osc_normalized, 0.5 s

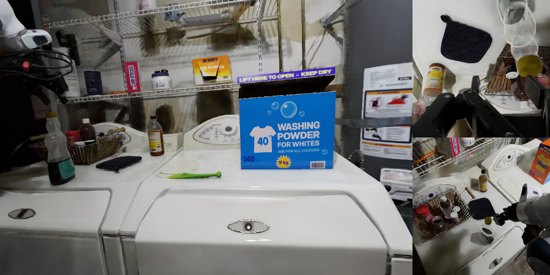R 355 395 276, 45 36 -82, -62 78 1, 54. Camera 185 -467 250, 69 71 -17, 71 -70 -7

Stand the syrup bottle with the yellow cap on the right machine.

[-0.049, 0.230, -0.272, -0.004, -0.001, -0.011, -0.85]
